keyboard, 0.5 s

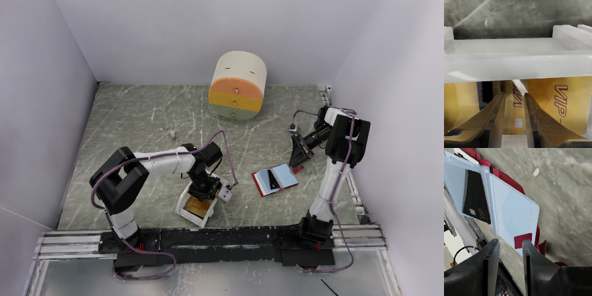R 324 901 474, -74 61 -29, 57 79 22, 23. L -29 911 327, 33 89 -31, -46 -13 -88, 16. Camera 938, 4 86 51, 100 -4 0

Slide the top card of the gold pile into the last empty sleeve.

L> d1 w1 x7
